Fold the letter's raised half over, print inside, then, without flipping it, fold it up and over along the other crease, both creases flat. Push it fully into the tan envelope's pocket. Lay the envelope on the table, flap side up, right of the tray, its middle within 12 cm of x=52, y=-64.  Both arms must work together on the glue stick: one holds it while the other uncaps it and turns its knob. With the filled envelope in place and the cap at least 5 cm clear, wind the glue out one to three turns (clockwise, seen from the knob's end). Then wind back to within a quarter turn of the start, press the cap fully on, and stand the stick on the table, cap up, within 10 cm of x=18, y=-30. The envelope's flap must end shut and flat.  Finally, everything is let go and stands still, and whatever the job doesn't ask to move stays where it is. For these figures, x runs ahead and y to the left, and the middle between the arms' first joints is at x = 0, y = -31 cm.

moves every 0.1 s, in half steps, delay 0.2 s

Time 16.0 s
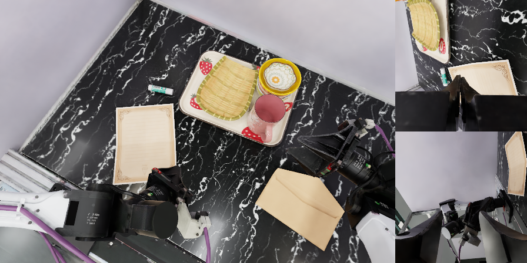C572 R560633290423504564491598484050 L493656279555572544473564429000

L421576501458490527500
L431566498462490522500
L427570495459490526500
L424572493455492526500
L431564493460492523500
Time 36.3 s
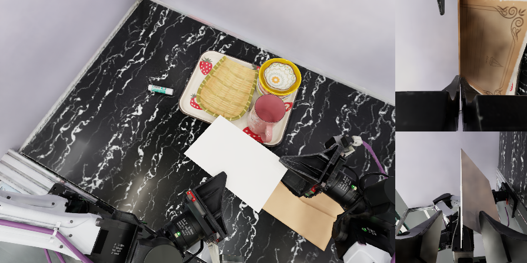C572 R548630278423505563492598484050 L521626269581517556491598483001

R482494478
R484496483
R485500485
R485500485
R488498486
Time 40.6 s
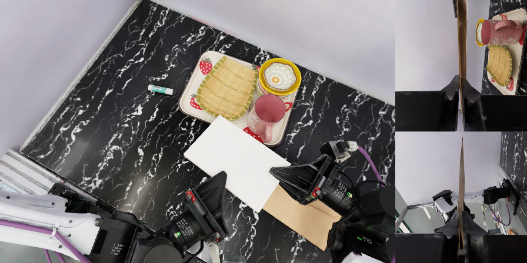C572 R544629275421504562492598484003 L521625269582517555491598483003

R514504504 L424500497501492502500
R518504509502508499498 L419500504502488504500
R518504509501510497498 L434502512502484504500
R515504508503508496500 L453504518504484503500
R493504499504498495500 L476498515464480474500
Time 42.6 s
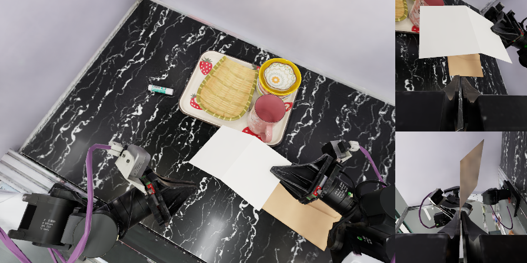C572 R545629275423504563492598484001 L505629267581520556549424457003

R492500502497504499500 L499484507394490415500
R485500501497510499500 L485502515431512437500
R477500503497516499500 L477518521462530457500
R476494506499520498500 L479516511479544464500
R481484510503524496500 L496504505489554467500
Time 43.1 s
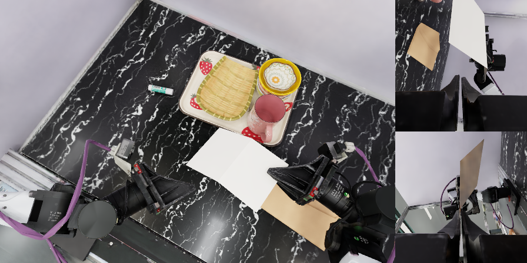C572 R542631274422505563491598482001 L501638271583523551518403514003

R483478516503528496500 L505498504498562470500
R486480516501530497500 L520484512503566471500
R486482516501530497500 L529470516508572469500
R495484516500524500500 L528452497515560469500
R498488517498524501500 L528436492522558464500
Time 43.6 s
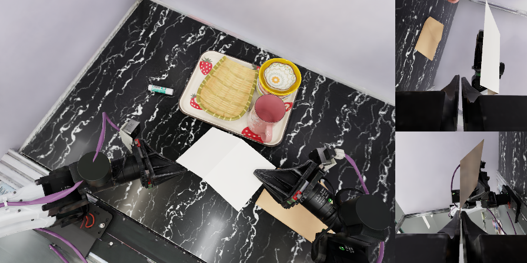C572 R536630275429506570493598484001 L500652282592527527518406530003

R499490516496524502500 L528412497529552460500
R498488513498522501500 L530410518530546459500
R500484509498518501500 L522426520528534467500
R504484512499518503500 L516438510527530470500
R504488512499518503500 L514438509530526471500
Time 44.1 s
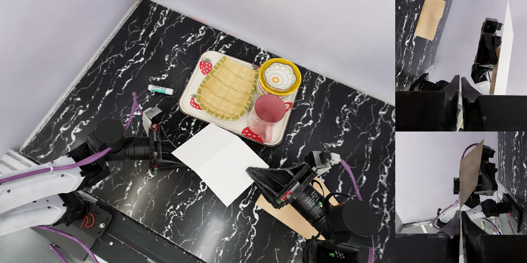C572 R533630276434507575493598484001 L504652285598520505518406530003

R503490510499516503500 L516446517527522474500
R502486508499514503500 L514454522525518478500
R504480507501514502500 L513454520525518478500
R501480506501514502500 L513458520525518478500
R500484504501512502500 L513462520526516480500
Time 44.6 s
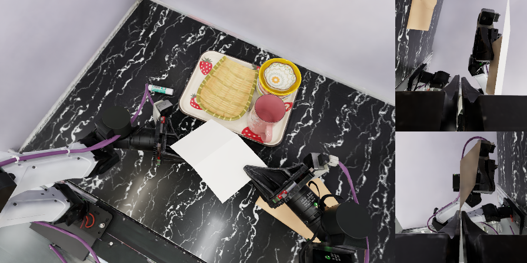C572 R533631277438508578492598483001 L506649286599514494515405528003

R499488503499510503500 L509462518526512480500
R500490500499506503500 L507460514525508482500
R499490498 L506460511525504482500
R499488498 L506460511525504482500
R499488498 L506462511525502482500
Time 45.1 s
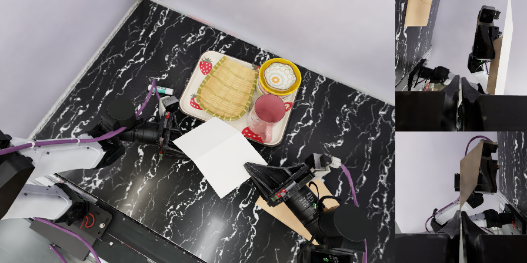C572 R533630278441508581492598484001 L507649287599512488515405528003

R499490498 L506462511525502482500
R499494498 L506466511523502483500
L502476508517500489500
R500504500 L502486504510500493500
R497506499 L501492502505500497500
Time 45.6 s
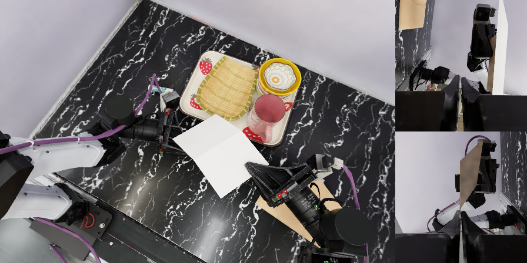C572 R533628278443507582490598485001 L508645289599507488510402519003

R497506499
hold
R505498502 L499506498
R505498502 L498506496
R505498502 L498506496
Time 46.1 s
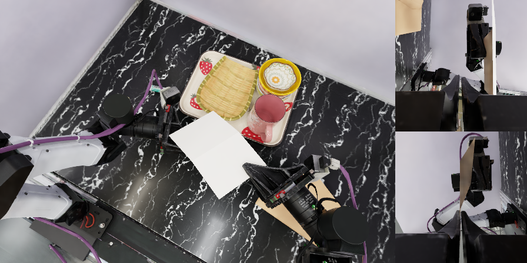C572 R532629277442508581490598483001 L508643289599505488507401516003

R505498502 L498506496
R505498502 L498506496
L498506496
L499506498
L499506498
L499504498
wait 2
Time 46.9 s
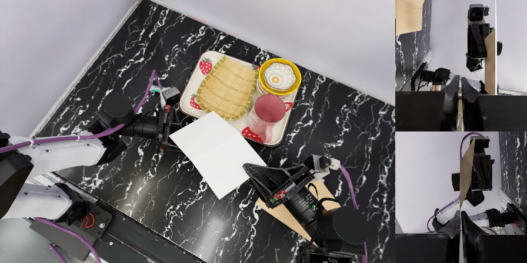C572 R532629277442508581490598483001 L508644289599506488508402517003

hold
hold
L500486500500500500540
L502472504502500499540
L503456505501500497535
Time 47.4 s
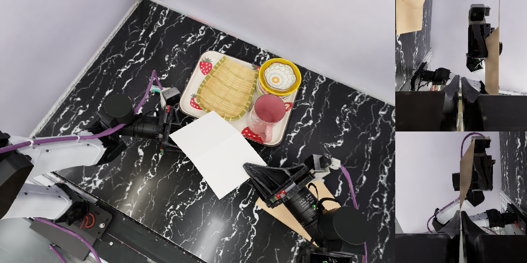C572 R532629277442508581490598484001 L508644289599506488508402517015

L507448510503500496509
L509442513503500496505
L510440515
L510446511
L511450508
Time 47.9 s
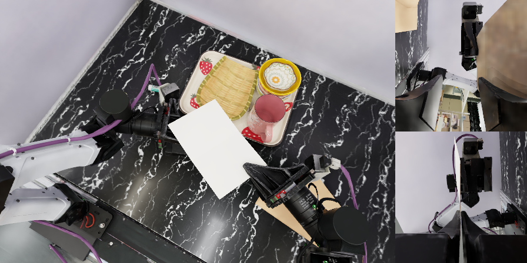C572 R532629277442508581490598484001 L508637289599505488507401516050

L515462499
L520470492
L526476484
L529478482
L528478485501494497500
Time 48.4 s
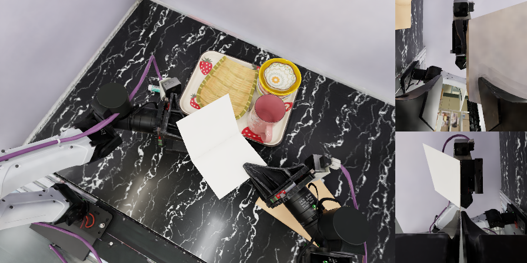C572 R532629277442508581491598484001 L510632286599506485509402516050

L529476487500494496500
L529478487500492496500
L528480485500492496500
L522480495500492496500
L519480497500492496500
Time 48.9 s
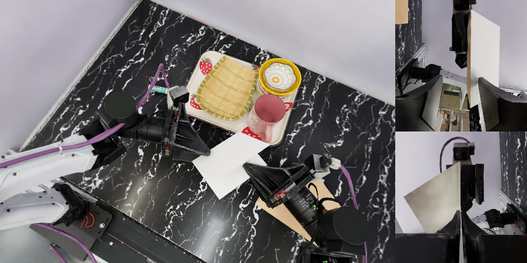C572 R532629277442508581491598484001 L514631281599506485509402516050

L518482500500492496500
L520482494500494496500
L516484496500494496500
L515482499500494496500
L515482499500494496500
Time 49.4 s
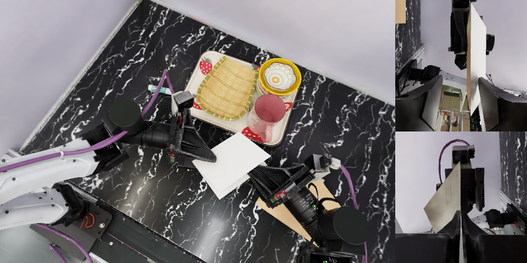C572 R532629277442508581491598484001 L516631278599506486509402515050

L516482496500494496500
L516482496500494496500
L513482500500494496500
L510482506500494496500
L508482507498494496500
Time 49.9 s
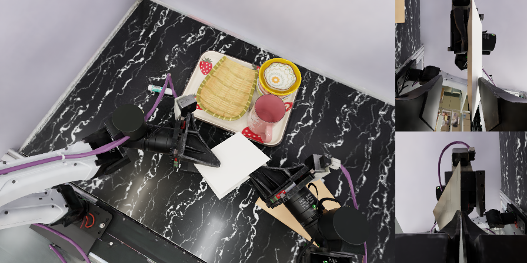C572 R532629277442508581491598484001 L518630276599506486508402515050

L506482508498496496500
L506484508
L506484508
L506484508
L507484505
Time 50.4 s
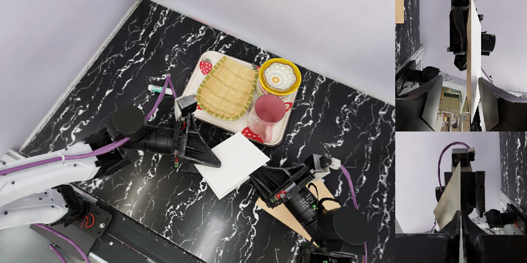C572 R532629277442508581491598484001 L518630277599506487508402516050

L506486503
L504492503
hold
hold
hold
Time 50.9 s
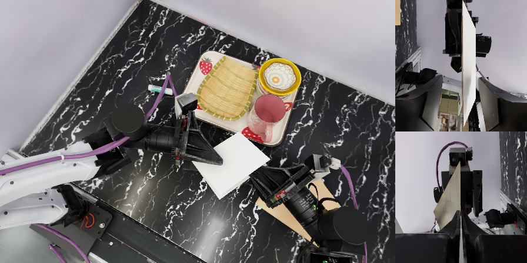C572 R532629277442508581491598484001 L519628277599505488507402516050

L500500500502500499460
L500500500502500499460
L500500500502500499462
L500502500502500499489
L500504500500500500495
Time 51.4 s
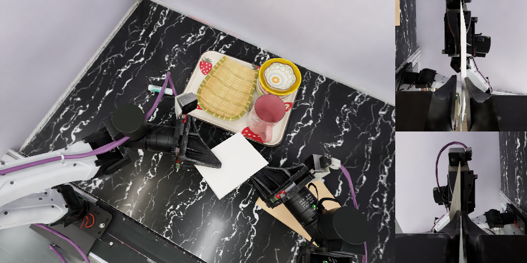C572 R532629277442508581491598484001 L519628277599504488506401516006

L500504500
L499504498
L500504500
L500504500
L500504500
L499506498
L499504498
L499504498
L499504498
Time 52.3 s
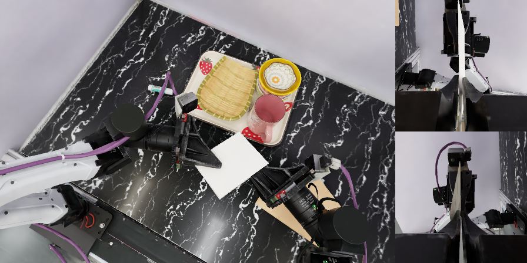C572 R532629277442508581491598484001 L519628277599504488506401516005

L499506498
L499506498
L499504498
L499504498
L500504500
L500504500
R500498500498500501514 L499504498
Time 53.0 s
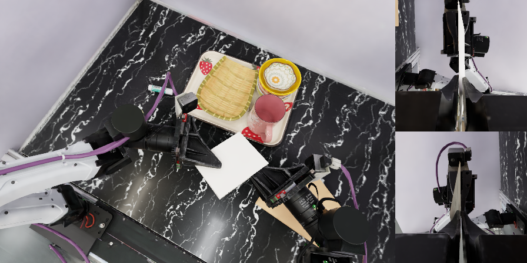C572 R532629277442508581491598484001 L519628277599504488505401516005

R500498500498500501507 L499504498
R500498500498500501505 L500504500
L499510498
L500506500
L500504500
L500506500
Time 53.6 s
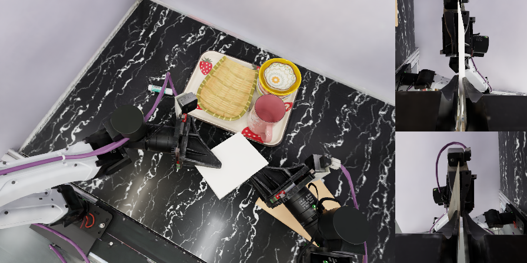C572 R532629277442508581491598484004 L519628277599503489505401516005

R519498497 L500504500
R539500493 L500504500
R555500489 L501504502
R570500488 L497502504
R585502494501510497500 L497502511
R594502498503514496500 L496502514
R565498495502524495500 L499500516501494502497
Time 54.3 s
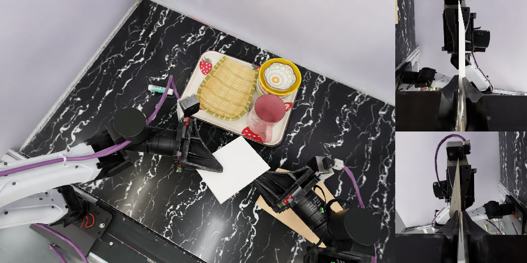C572 R537629274436508577490598482003 L520628275599504487506401516005

R532492492503532492500 L504498516499490503500
R492490480502534490500 L508492516496486502500
R470496468499534489500 L514486518496482502500
R476514472494540492500 L516480521497480499500
R486526482488544495500 L518476518496480497500
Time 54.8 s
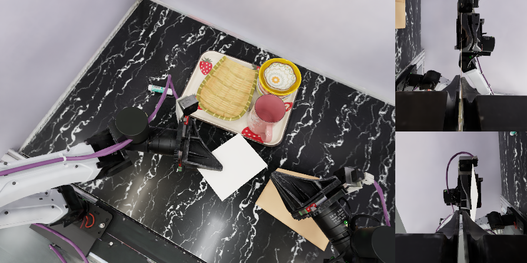C572 R542623270451506587491599488003 L520632278599509493510402515001

R489536488484546495500 L519468519500478496500
R491538491484548495500 L520462521499478494500
R495538494483548493500 L520460521499478494500
R501540497483546493500 L519454524500480491500
R508544503483542493500 L517450523499482489500
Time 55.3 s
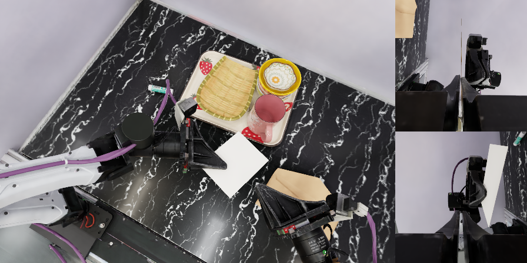C572 R535620265467507594489599489003 L523634279599513501513402516001

R517544507486534494500 L512450519501486488500
R517538507489530492500 L513450516499488489500
R513530502491528491500 L512452514499488489500
R503526496493526490500 L514450513499488489500
R499520494494524492500 L514450513498488488500
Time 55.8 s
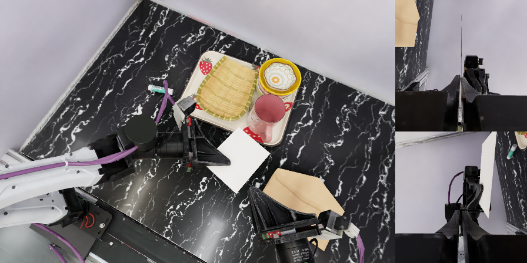C572 R534622264483513598488598485003 L524634281599515508514402516001

R505516497495524491500 L513450511500490487500
R513514502496520493500 L510448511500492487500
R516512505498516492500 L510448511500494487500
R514508506499512494500 L507448510498494488500
R509506504499508494500 L508450507498496488500
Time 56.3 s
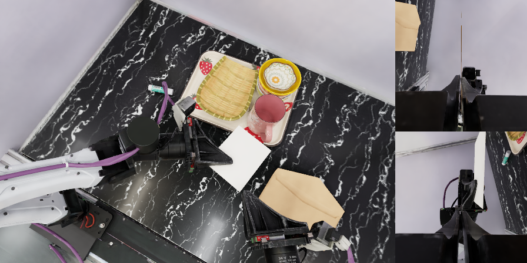C572 R532624263492515598488598484003 L525635282598516512514402516001

R504506503499504494500 L505452506498496488500
R501504502499502494500 L505454504498496488500
R501504502 L502466504497498490500
R498504501 L500476500498498492500
L500486500
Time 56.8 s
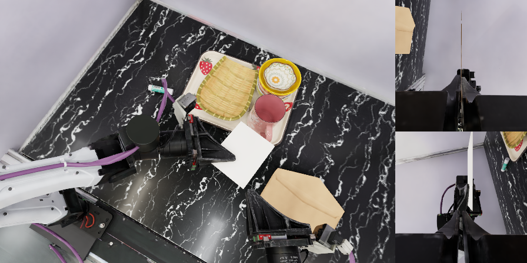C572 R534624263496516599488598484003 L526630283598512513510402516001

L500492500
L500494500
L500496500
hold
hold
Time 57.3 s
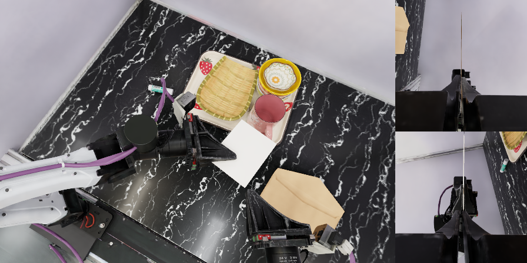C572 R533624263496516599490598484003 L526628283598511514508402517001

hold
L499504498
L499506498
L500506500
L500506500
R500498500501500502531 L500506500
R500498500501500502531 L500506500
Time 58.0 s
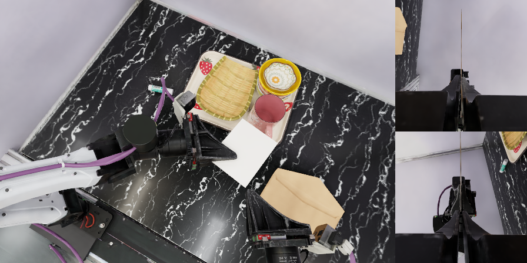C572 R533624263496516599490598484003 L526628283599509514507402517001

R500498500501500502522 L500506500
L500506500
L500506500
L500506500
L499506498
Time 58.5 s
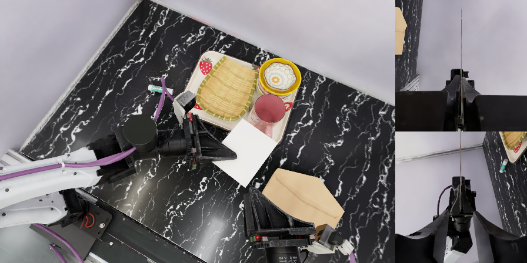C572 R533624263496516599490598484034 L526628283599509514507402517001

R500500509503498501500 L499506498
R502502517505498502500 L500506500
R502500526507498501500 L500506500
R501502531507496501500 L500504500
R499504532506496499500 L500504500
R496502531506496499500 L500504500
R495496530506496499500 L500504500
R495490530508496498500 L500504500
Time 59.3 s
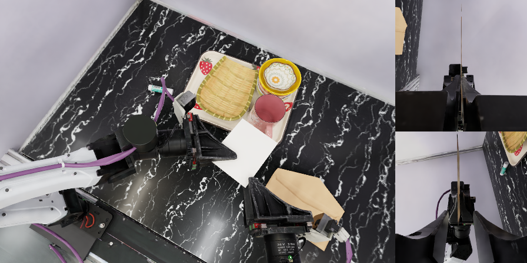C572 R534627269496516599490598483034 L526628283599509514507402516001

R498484522509496500500 L500504500
R500478521509498500500 L500504500
R499472519512498501500 L500504500
R498472522511498499500 L499504498
R499478523509498500500 L500504500
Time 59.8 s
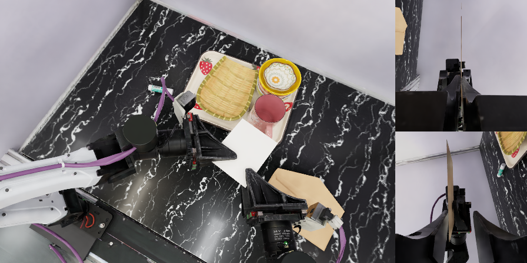C572 R533629273495517598490598483034 L526628283599509514507402516001

R500478522509498500500 L500504500
R500478521509498500500 L500504500
R499476519509498500500
R499476512508498498500
R499476507508498498500
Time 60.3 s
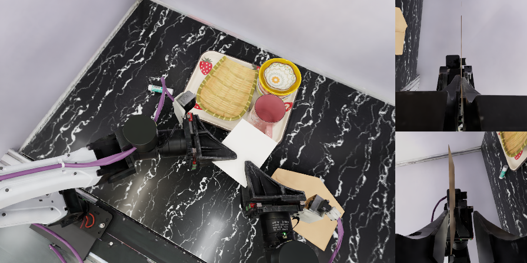C572 R533630277495517598490598483034 L526628283599509514507402516001

R502476504508498498500 L500504500
R502480504508498498500
R502480504508498498500
R502480504508498498500
R499482503506498499500
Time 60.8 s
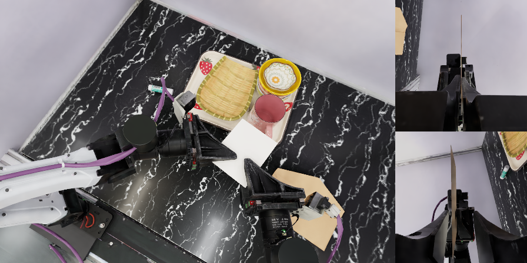C572 R533629278495516599490598484034 L526628283599510514507402516001

R498488501
R498494501
hold
hold
hold
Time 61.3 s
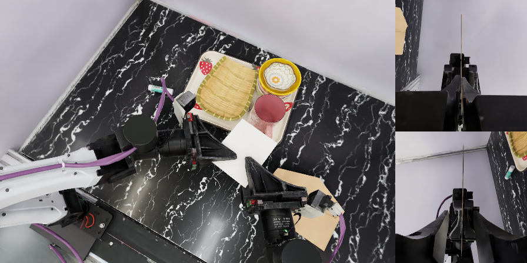C572 R533626278494513599491599487034 L526628283599510514508402516001

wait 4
R502502499498502501466
R502502499498502501466
R502502499498500501478
hold
hold
